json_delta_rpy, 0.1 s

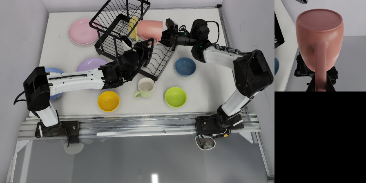R 328 -87 285, 13 99 -1, 10 0 100, 5. L 270 -63 330, 83 -55 -9, 5 -9 99, 13. Camera -240 3 1009, 40 0 -92, -4 -100 -2

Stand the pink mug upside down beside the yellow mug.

{"right": {"position": {"x": -0.9, "y": -0.2, "z": -0.8}, "rotation": {"roll": -0.1, "pitch": 0.2, "yaw": -0.1}, "grip": 0.37}, "left": {"position": {"x": 0.0, "y": 0.2, "z": 0.4}, "rotation": {"roll": -0.3, "pitch": 0.3, "yaw": 0.0}, "grip": 0.00}}
